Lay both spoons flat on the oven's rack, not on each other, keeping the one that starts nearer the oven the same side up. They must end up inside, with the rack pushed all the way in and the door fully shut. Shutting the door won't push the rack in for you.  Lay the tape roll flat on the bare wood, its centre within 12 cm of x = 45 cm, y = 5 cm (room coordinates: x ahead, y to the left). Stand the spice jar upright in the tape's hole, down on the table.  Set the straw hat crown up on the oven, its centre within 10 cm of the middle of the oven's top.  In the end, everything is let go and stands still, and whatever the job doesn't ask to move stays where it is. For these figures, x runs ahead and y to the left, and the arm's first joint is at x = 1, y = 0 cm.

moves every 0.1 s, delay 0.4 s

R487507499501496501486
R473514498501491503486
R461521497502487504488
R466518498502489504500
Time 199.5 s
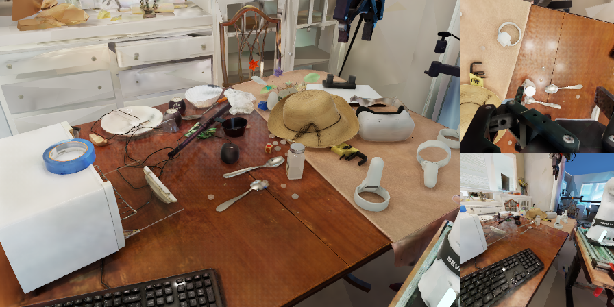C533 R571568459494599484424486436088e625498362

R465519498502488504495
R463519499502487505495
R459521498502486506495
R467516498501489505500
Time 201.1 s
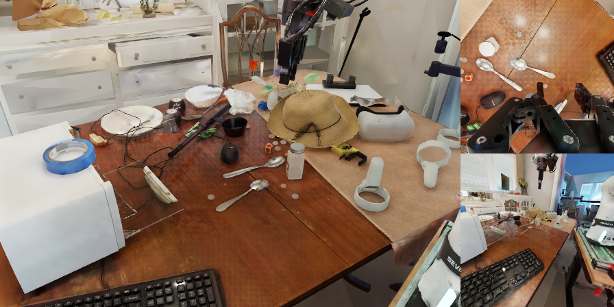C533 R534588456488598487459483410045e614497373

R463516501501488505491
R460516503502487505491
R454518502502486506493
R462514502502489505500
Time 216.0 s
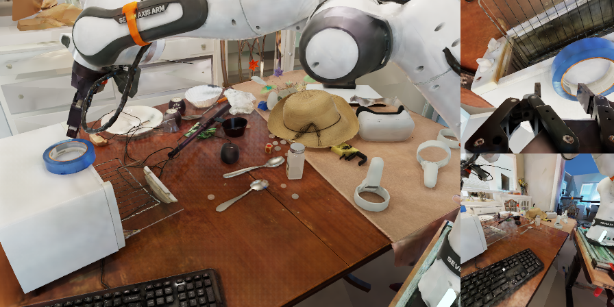C533 R411613443458590494512499401051e546542396

R492515501
R492513501
R492513501
R492513501
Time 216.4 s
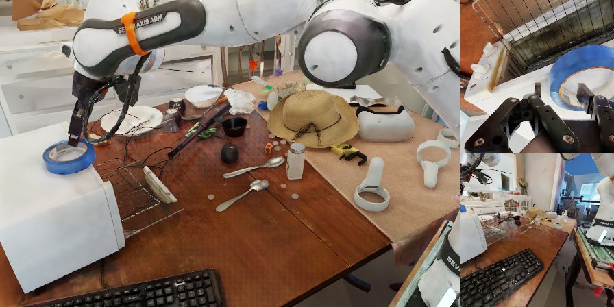C533 R411618442458591494512499401051e546543395

R493512501
R493509501500499502460
R493506501500499502460
R493504501500499502460
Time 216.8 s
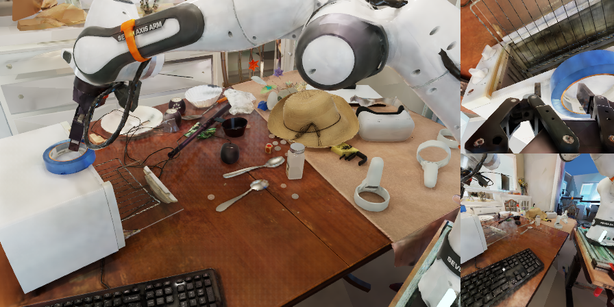C533 R411621442458591494511499401051e545544395

R493503501500499503463
R493503501500499503473
R494504501500499502481
R495504502500499502481
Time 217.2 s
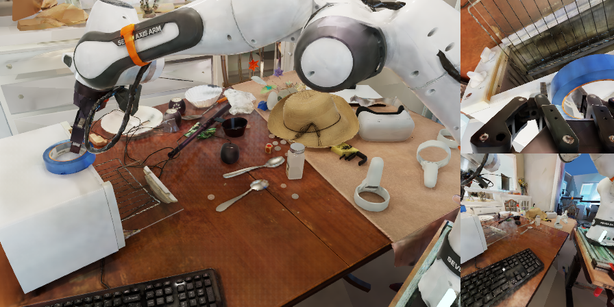C533 R411623442459591494511499401033e545545395

R495504502500500502481
R495504502
R495504502
R496504501
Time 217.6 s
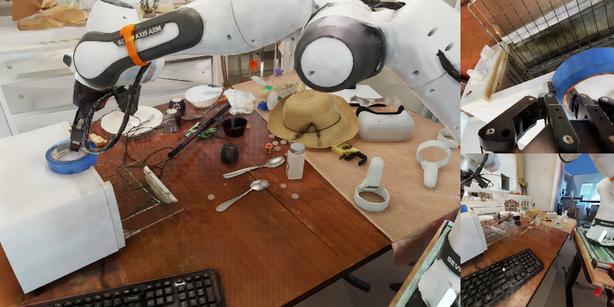C533 R410622442458590494512499401019e545545396

R496503501
R497503501
R497503501
R497503501
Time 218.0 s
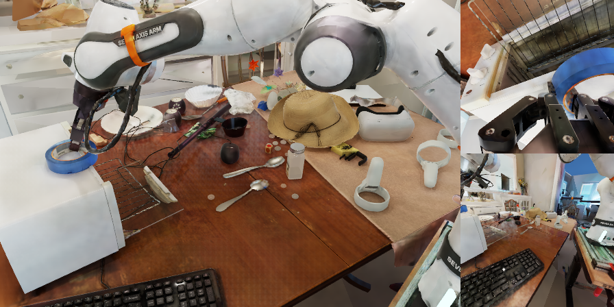C533 R410623442457590494512500401019e545545396

R497503500
R497503500
R497503500
R497503500
R497503500
R497503500
R497503500
R497503500
R497503500
R497503500
R509484500
R520464500500499500490
R536464500
R552466497499497499490
R563473495498497498490
R558480491497498498490
R561486489498498498490
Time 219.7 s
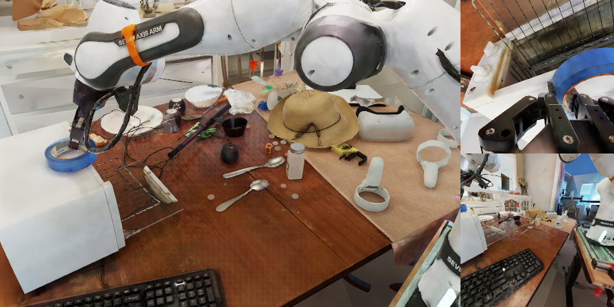C533 R410622443456590496512501401019e545545396

R562489487498497498490
R567491487498497498490
R558490487498498498490
R560489488498498498490
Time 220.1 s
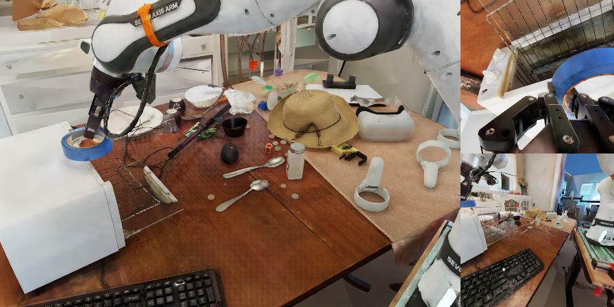C533 R420616446455589495514502401019e552533396

R561488488498497499490
R565489488498497499490
R557489489
R558490489
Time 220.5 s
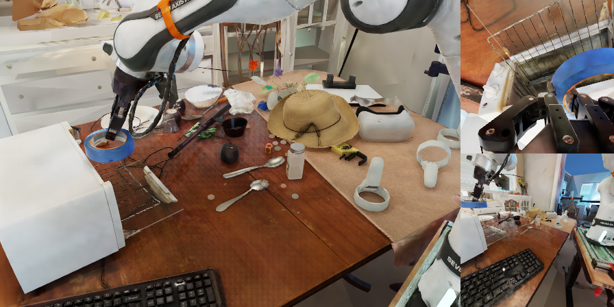C533 R432617446456590494516501401019e559524395

R559492488499498499490
R563494488499497500490
R554493488
R555494489
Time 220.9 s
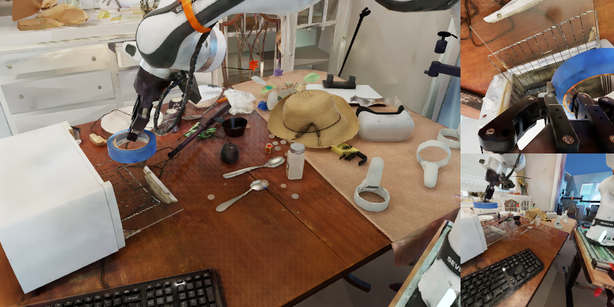C533 R445618446457590493518501402020e567517394

R556496489499498500490
R560499488499497500490
R551497489
R552499489
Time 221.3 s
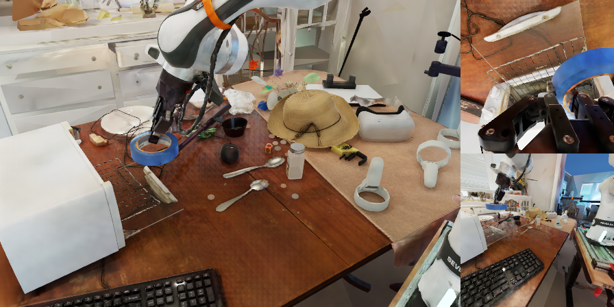C533 R457620446457590492521501402020e573512392

R552500488499498500490
R556504488499497500490
R548501488
R548502489
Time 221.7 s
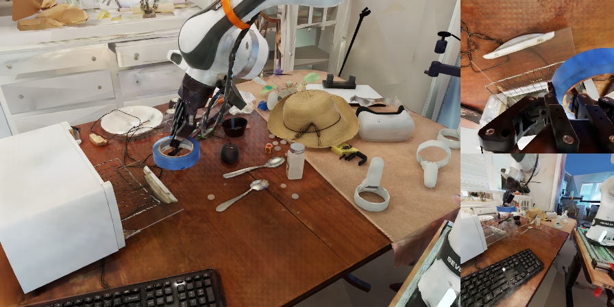C533 R468623446457590491523501403020e578508391

R548504489499498501490
R551508489498497501490
R544504489
R544506490
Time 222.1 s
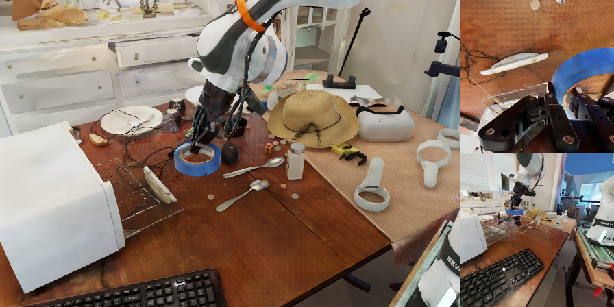C533 R481628446458590490525501403020e583506390

R544507490499498501490
R547511489
R540507490
R541507490499498501490
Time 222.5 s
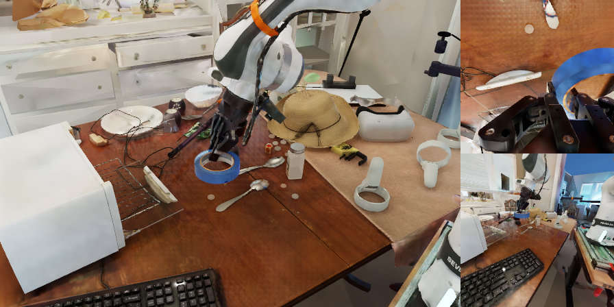C533 R491633446459590488527500404020e586505390

R542508491
R545511491499498501490
R539506491
R539508492499498501490
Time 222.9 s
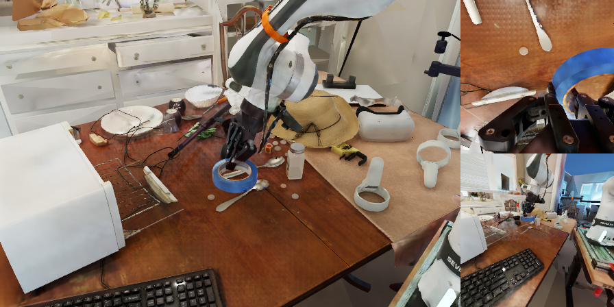C533 R502640446459590488529500404020e587504390

R539509492499498502490
R543513492499498502490
R536509493
R536513493499498501490
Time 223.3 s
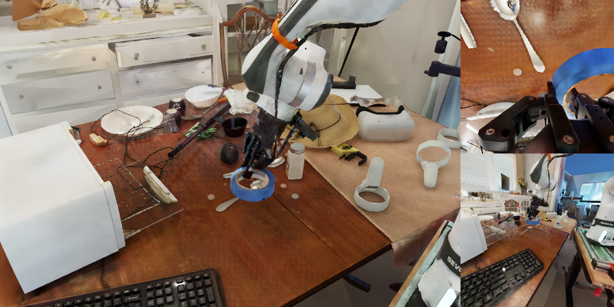C533 R513646446460591487531500405020e588504392

R535516494
R537521493499498502490
R531516494
R525519495
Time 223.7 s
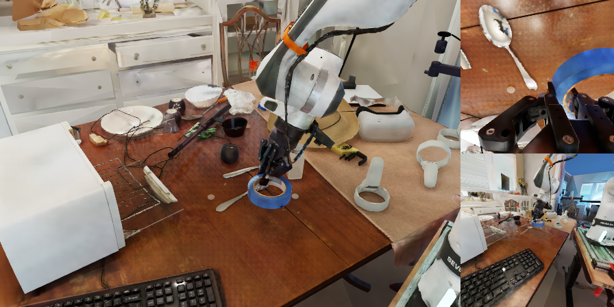C533 R524652446460591486533500406020e589505393

R518519495
R513519495499499502490
R509514495
R504511497
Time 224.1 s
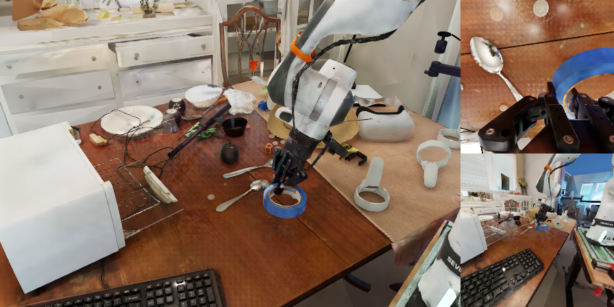C533 R532659445460591485535500406020e589506396

R499509499
R497507500
R497506500
R497504500
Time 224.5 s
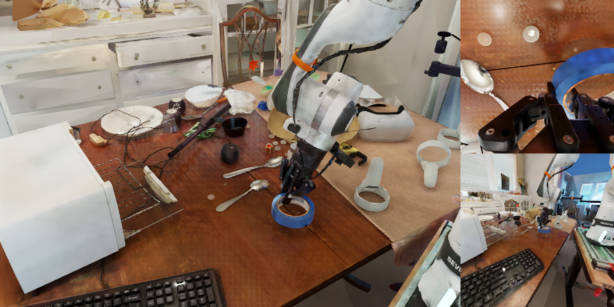C533 R538667444461591484537500407020e586509401

R497503500
R497502500
R497502500
R497501500
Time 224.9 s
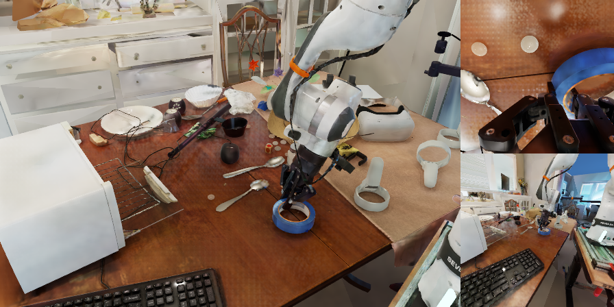C533 R539671444461591484537500407020e584512404

R497501500
R497501500
R497501499
R497501500
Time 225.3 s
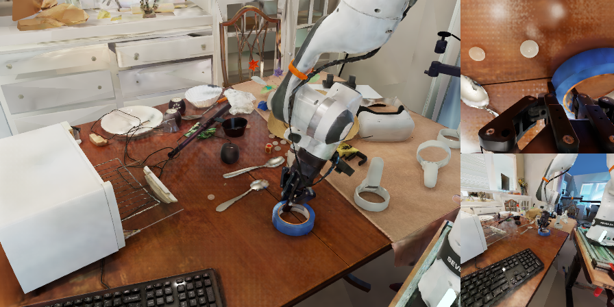C533 R539673444461591484537500407020e583513406

R497501500
R497501499
R497501499
R497501500
R497501499
R497501499
R497501499
R497501499
R497501499
R497501499499501501523
R497501499499501501523
R497501499499501501523
R497499499499501502514
R498497500499501502505
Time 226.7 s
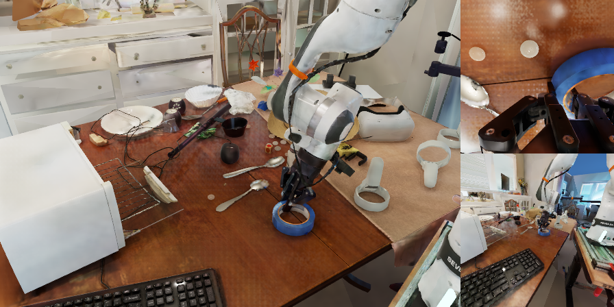C533 R539673444460590484537500407020e583513406

R498495500
R499495499
R498495498
R498495498
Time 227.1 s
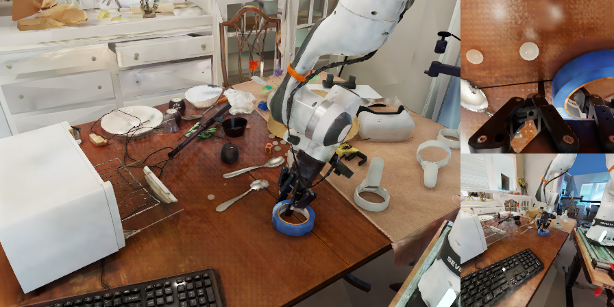C533 R538674444461591484536499407043e582514407

R499495498
R499496499
R500496499
R501473501
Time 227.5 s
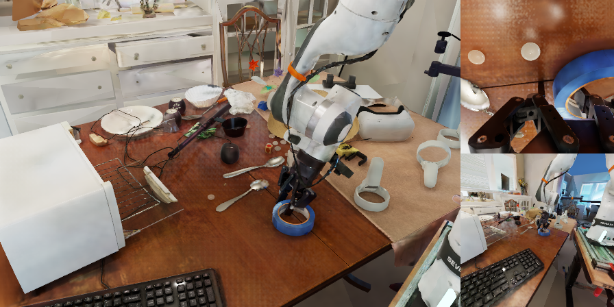C533 R538674444460590484536499407043e583514407

R502450502501500499500
R509434513502503493500
R515425522503506489500
R520430533504509484500
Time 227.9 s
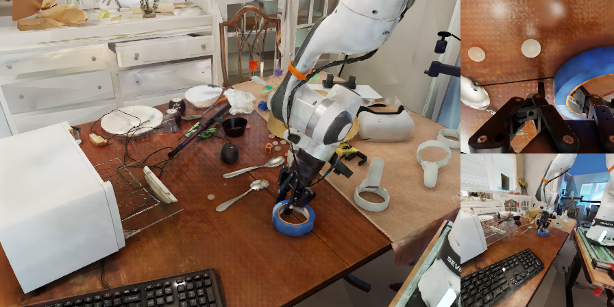C533 R537673444459590484536500407043e584513406

R523439540504511480500
R524460542504512480531
R522477543504511481531
R518490542503510484528
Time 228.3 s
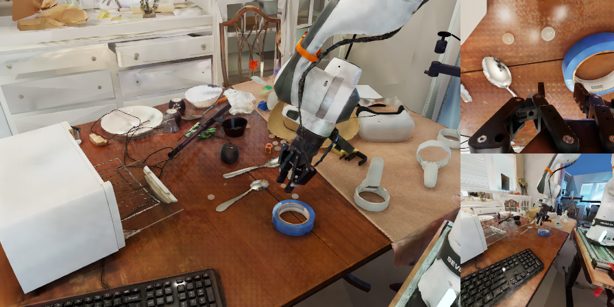C533 R539657452464592487535500406043e591506397

R512498535502508487519
R508504533502507488516
R506508530502506489507
R505510528502505490506
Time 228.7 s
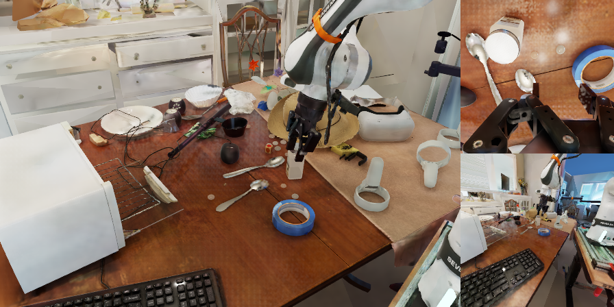C533 R546642464480598494525500403059e598501390

R504511526501504491500
R503510523501503492500
R502509521501503492500
R501508518501502493500
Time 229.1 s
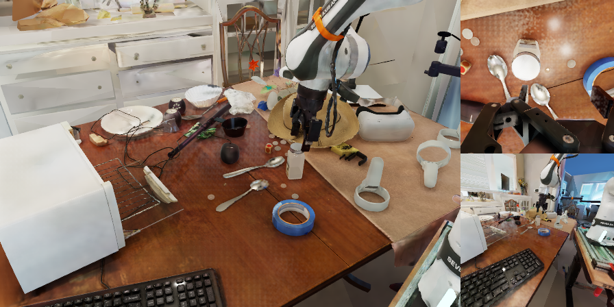C533 R550641473488599497519500402081e598502392

R501507517501502493500
R501507516502502493500
R502507516502502493500
R501507513501502494500
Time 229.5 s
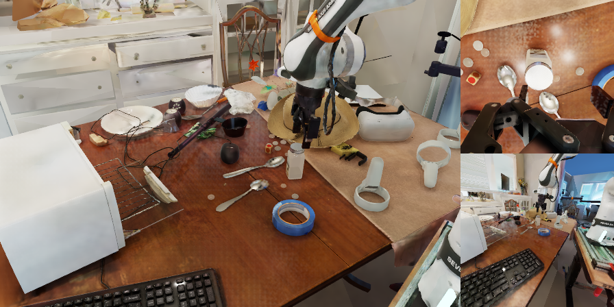C533 R552642478493600498517499401081e595504395

R500507510501502495500
R499506508501502496500
R498506507501501496500
R498505506501501496500
